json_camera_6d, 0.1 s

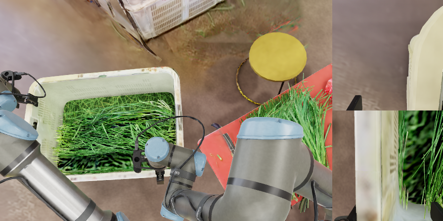R -25 228 1194, 0 35 94, -5 -94 35, 88. L -632 -22 1353, 14 33 94, 99 -8 -12, 88. Camera 1496, -13 -32 -94
{"right": {"position": [-0.025, 0.228, 1.194], "rotation": [-0.999, 0.047, -0.020, -0.051, -0.935, 0.351], "gripper": 0.088}, "left": {"position": [-0.632, -0.022, 1.353], "rotation": [-0.036, -0.942, 0.334, 0.990, -0.080, -0.119], "gripper": 0.088}}

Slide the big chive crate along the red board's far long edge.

{"right": {"position": [-0.026, 0.218, 1.192], "rotation": [-0.998, 0.056, -0.029, -0.063, -0.938, 0.341], "gripper": 0.087}, "left": {"position": [-0.642, -0.020, 1.349], "rotation": [-0.053, -0.944, 0.326, 0.990, -0.092, -0.107], "gripper": 0.087}}
